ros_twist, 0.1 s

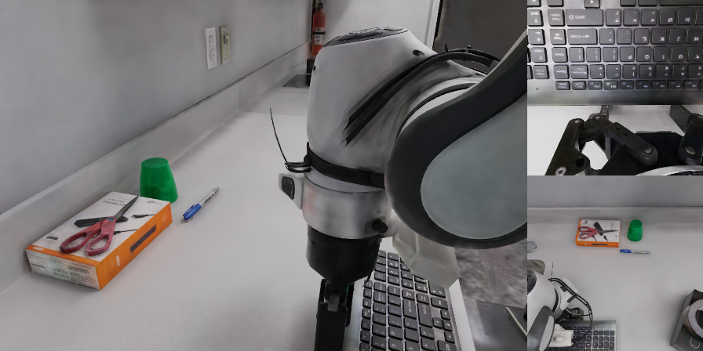R 411 -15 7, 0 1 -100, 1 100 1, 82. Camera 400 334 380, 24 -87 -42, -96 -27 0

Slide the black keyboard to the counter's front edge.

twist: {linear: {x: 0.036, y: -0.009, z: 0.140}, angular: {x: 0.00, y: 0.00, z: 0.00}}
gripper: {position: 0.082}
